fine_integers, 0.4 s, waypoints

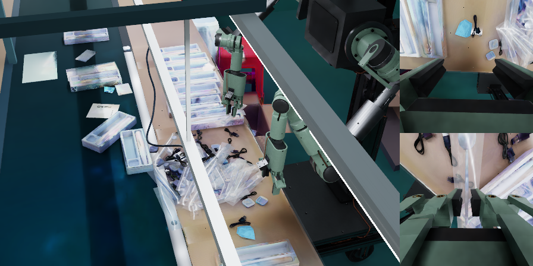R 435 -138 95, 8 8 -99, 69 -72 0, 14. L 501 446 199, 1 -1 -100, 1 -100 1, 75. Base. Head -15 54. Camera 1076 1568 1363, -22 -76 -61, -96 28 0
43543,-13772,9501,-28734,-11483,-1657,1370,50120,44564,19947,31300,109,223,7540,0,0,0,-2606,9403

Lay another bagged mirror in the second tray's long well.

46906,-23971,9423,-30343,-5905,-2909,0,50120,44566,19947,31298,91,224,7540,-2,-1,3,-2600,9377
